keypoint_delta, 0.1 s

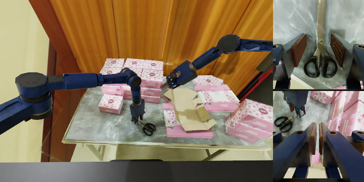R 149 465 461, -55 82 14, -13 -26 96, 4. L 16 695 380, 7 100 -6, 63 0 78, 40. Base. Camera 720, 0 73 68, 100 0 0

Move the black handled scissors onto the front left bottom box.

R500500500500501496499499504 L500502500503501504497501497 B500500500
